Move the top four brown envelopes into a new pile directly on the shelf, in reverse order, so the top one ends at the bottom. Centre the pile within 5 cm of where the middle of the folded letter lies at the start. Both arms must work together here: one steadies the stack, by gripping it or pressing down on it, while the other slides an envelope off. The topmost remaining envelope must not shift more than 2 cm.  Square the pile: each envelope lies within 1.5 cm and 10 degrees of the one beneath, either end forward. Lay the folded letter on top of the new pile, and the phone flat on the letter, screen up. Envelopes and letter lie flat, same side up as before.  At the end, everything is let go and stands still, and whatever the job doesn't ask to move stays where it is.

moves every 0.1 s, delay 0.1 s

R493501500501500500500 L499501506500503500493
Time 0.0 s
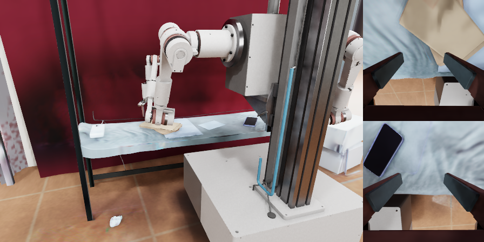C519 R654610603491597524597502525079e690597533 L455608569499600498597501524078e464585507

R485503499502499500500 L498501512500507500493
R467504497505498501494 L494502524500515500473
R452506497507498502493 L490503537500522500477
R439508495508498502489 L487504546501526500460
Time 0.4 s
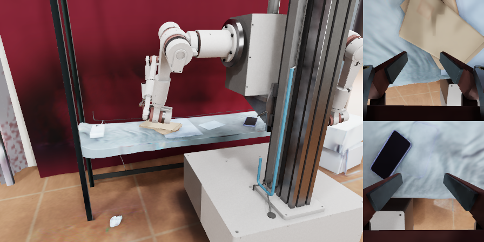C519 R645610603490595530597501526076e685598531 L453609577499600498600501508058e460581510

R429508494509498502493 L486504552501529499470
R425508492510497503490 L487506546500526500465
R428508492510496503493e476504482 L488508538500522500480
R429509487512496503490e482504477 L493511521500512500487
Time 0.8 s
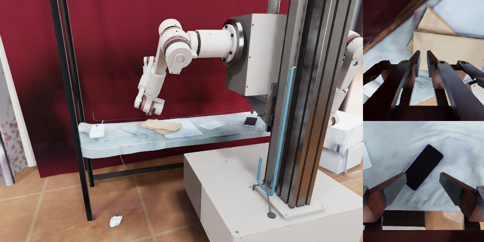C519 R616613602486589544596501528064e674601523 L448612597500600500595500468007e451570518

R431508484514497503494 L497513506
R433508477516497505492 L501509500
R437507475518497506495 L501502499
R438509469519497506493
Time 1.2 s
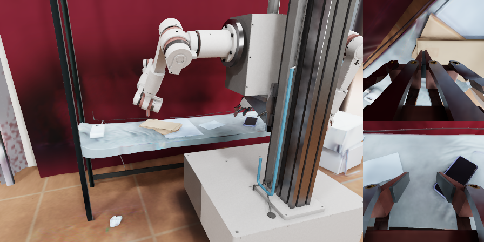C519 R587614597479574564595501531054e668603511 L447615601500600501593501463000e449568520

R439508467520496506495
R444508468518496505494
R451507471516497505500
R465505479512498503500
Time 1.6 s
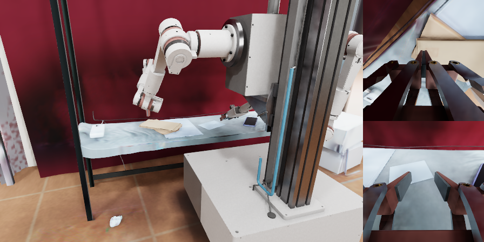C519 R564616587471550582594501533047e668603499 L447615601500600501593501463000e449568520

R478505486506498502500
R489502493503498501500
R497502496e499499493
R498501497e498499493
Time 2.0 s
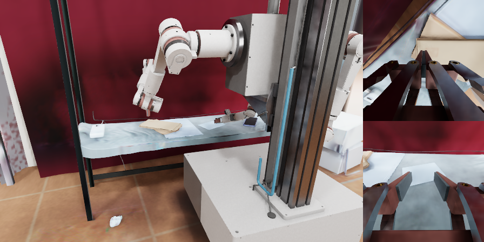C519 R556617582468542585594501535046e665602496 L447615601500600501593501463000e449568520

R499502497
R499501498
R499501498
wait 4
R496502507 L500505500
R492505514 L500509500
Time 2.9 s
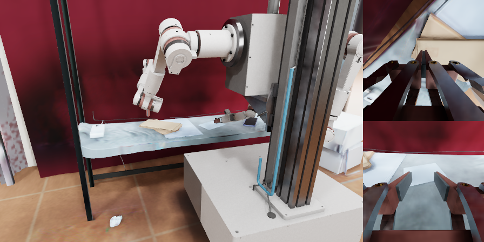C519 R555618582468542585594501535046e665602496 L447615601500600501593501463000e450568520

R485510528 L500511499
R480513539 L500511499
R478513544 L500511499
R478513543 L500511500
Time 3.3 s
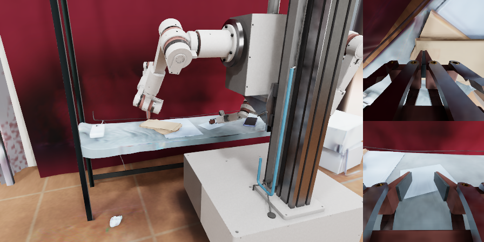C519 R548623594468542585593500536046e659602503 L447620601500600501593501463000e450569519

R484509532 L500506500
R490505521
R494502510
R498501502e499499508
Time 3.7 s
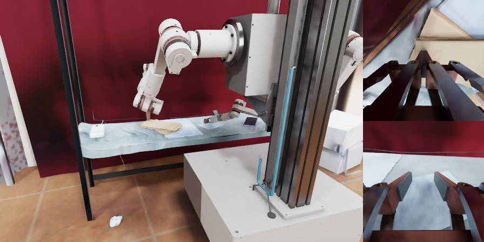C519 R542627606468542585593500536046e653601513 L446622601500600501593501463000e450570518

R500499500e500500506
hold
hold
hold
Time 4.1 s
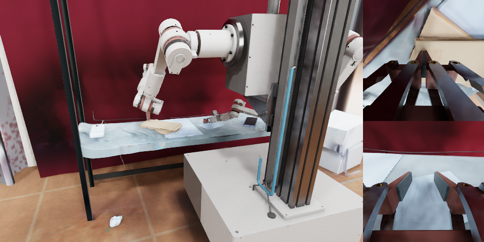C519 R542627606467542585593500536046e652601514 L446622601500600501593501463000e450570518

R500501500 L500501500
R500502500 L500502500
R500502500 L500503500
R500503500 L500503500
R500503500 L500502500
Re501500508 L500502500
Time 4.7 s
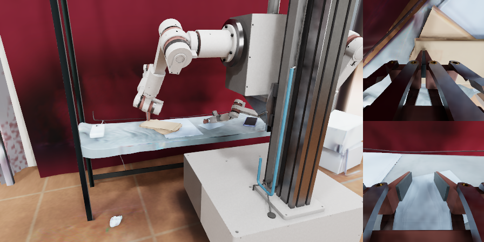C519 R542627606468542585594500535046e652601514 L446623601500600501593501463000e450570518

R500502500e501500509 L500502500
R500502501 L500502500
R500502500 L500503500
R500502500 L500503499
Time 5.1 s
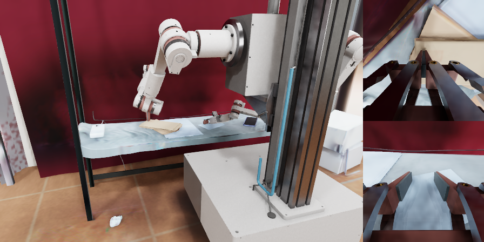C519 R542628606467542585593501536046e653601516 L446623601500600501593501463000e450570518

R500500500 L500500500
R500500500 L500500500
L500500499
L500499499
hold
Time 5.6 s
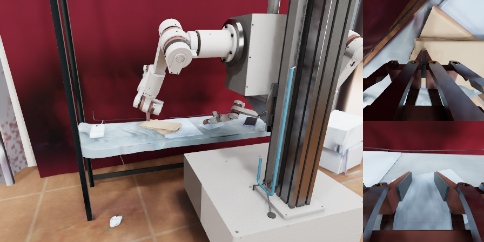C519 R542628606467542585593500536046e653601516 L446623601499600501593501463000e450570518

hold
R500501500 L500496502
R500502500 L499493503
R506501495 L496496502
R511501491 L493500501
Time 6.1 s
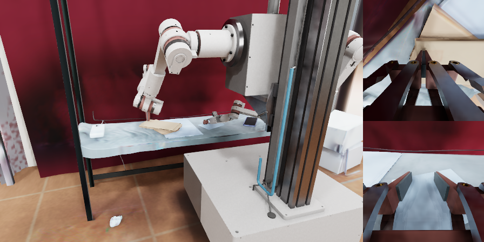C519 R542628606467541585593500536046e654601515 L446623601499600500593501463000e450570518

R517501486 L497501500
R521500481 L502500499
R523502480 L505500498
R523502481 L505501498
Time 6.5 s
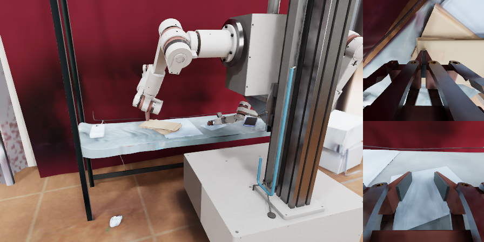C519 R549628600467541585593501536046e661602511 L445623601499600500593501462000e450570518

R523501481 L503501499
R523501480
R523501480e522500477
R524502480e522499475
